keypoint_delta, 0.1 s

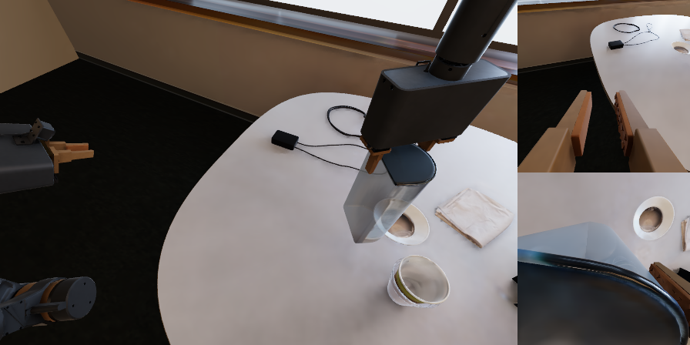R 215 290 266, 1 100 -2, 97 0 22, 69. L -330 327 328, 62 50 60, 70 0 -71, 16. Base. Head 0 50. Camera 593, 0 77 64, 100 0 0

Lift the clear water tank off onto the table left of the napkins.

R500500500540500509460500491 L500500500496500503503500496 B501505508 E500500
